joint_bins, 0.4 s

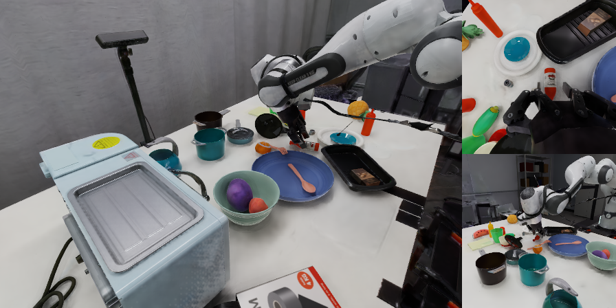R joints -7 61 -4 -57 -19 94 -21, 640 -206 36, -46 -30 -84, -33 93 -16, 60. Camera 311 572 492, 57 -62 -54, -75 -66 -2

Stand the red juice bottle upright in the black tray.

128 128 127 125 127 130 128 132
